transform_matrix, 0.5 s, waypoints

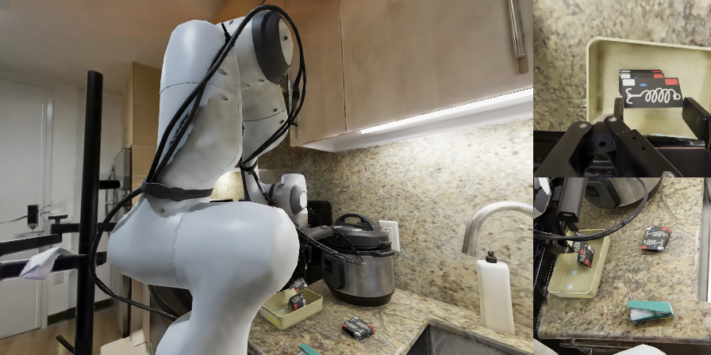R 404 249 109, 3 3 -100, -100 -8 -3, 55. Camera -100 -287 404, 59 80 6, 81 -59 -4
matrix: 0.077 -0.997 0.030 0.404 -0.997 -0.076 0.030 0.249 -0.028 -0.032 -0.999 0.109; gripper: 0.055

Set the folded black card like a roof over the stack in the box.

matrix: 0.076 -0.997 0.011 0.408 -0.997 -0.076 0.031 0.258 -0.030 -0.013 -0.999 0.104; gripper: 0.052
